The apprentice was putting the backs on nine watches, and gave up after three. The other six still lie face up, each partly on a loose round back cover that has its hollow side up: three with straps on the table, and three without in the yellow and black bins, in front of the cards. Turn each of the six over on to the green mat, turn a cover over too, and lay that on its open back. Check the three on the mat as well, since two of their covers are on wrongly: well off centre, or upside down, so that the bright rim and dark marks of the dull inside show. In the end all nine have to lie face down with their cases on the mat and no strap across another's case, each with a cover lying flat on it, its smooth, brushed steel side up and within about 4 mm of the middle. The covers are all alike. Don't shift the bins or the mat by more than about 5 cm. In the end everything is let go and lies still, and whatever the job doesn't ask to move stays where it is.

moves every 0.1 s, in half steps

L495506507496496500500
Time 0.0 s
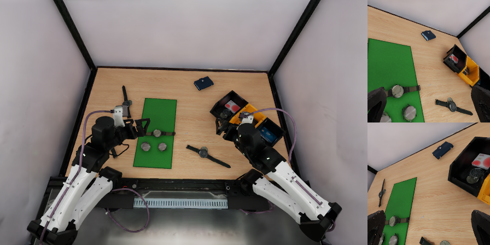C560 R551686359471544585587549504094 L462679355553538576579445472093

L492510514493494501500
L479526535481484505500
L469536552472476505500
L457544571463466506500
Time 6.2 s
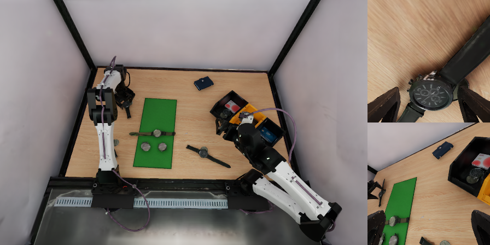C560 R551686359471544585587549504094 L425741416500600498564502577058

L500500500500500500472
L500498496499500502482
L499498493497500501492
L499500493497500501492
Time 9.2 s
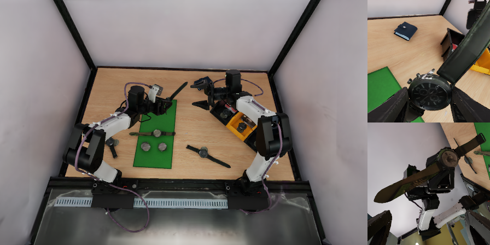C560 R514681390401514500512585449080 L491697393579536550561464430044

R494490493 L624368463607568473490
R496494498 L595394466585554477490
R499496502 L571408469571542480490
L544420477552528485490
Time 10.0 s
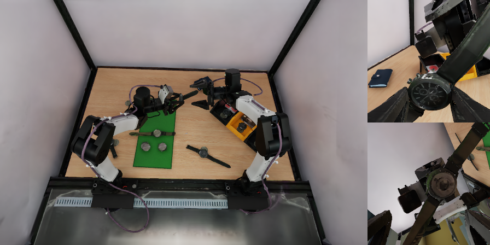C560 R514679390401512498512586450080 L505687390592511537538492408044

L518456488516510492490
L517460490514510493490
L510464496511506494490
L506472500508502497490
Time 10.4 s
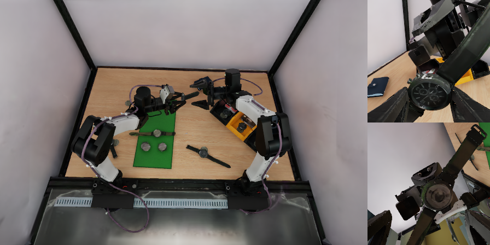C560 R514679390401512498512586450080 L507683388594506534534496406044

L501484503
L499494502
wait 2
R497502501
R493504501
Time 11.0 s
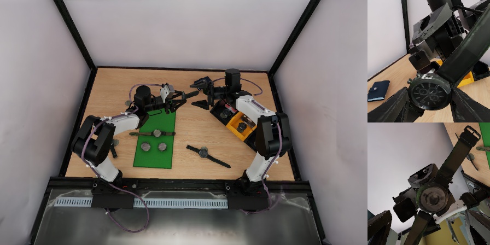C560 R514679390401512498512586450080 L507682388594505533533498406044

R485508500
R476512501
R468516499
R463522500
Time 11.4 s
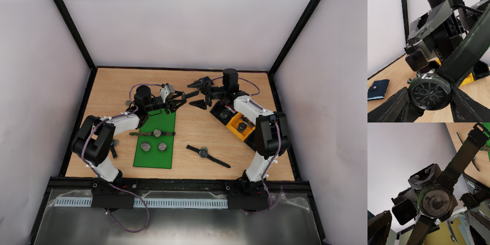C560 R510679390401512497512587451080 L507682388594506533533497406044

R468522499
R472520499496506498500 L500496500
R483520499494506498500 L498496499
R489518500494506498500 L500496500
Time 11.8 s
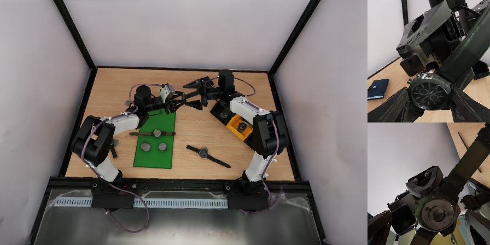C560 R506680389401511497511587452080 L507682388594506533533497406044

R494518500495504496500
R496518498495504496500
R499520497495502496500
R499518497494502498500
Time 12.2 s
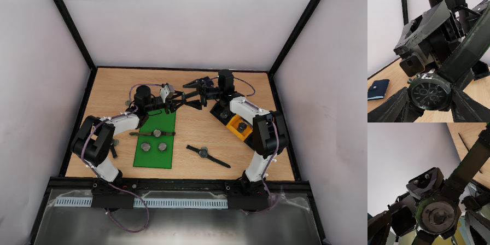C560 R506680390401512498511587452080 L507682388594506533534497406044

R499518497494502498500
R499518497494502498500
R499518497494502498500
R499514497
R499508497
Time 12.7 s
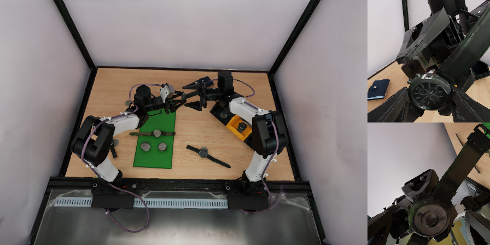C560 R506682389401513498512586450080 L507682388594506534534497406044

hold
hold
hold
hold
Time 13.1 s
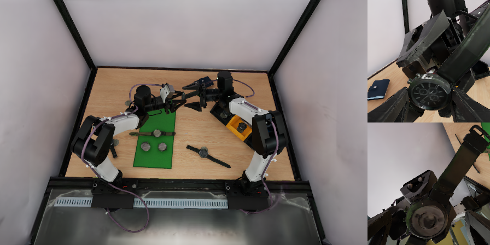C560 R506682389401513499512585449080 L507682388594506534534497406044

hold
R500498500502500501460
R500498500502500501460
R500498500500500500469
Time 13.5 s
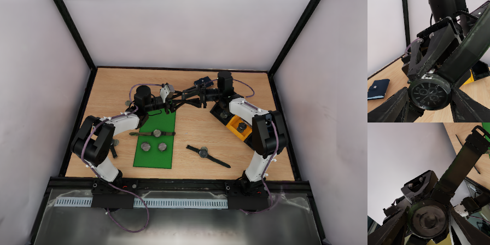C560 R506682390401512499511586450045 L507682388594506534534497406044

R501498498500500500490
R501498498498500499491
R501498498498500499492
R501498498498500499492
L501500498501502498528
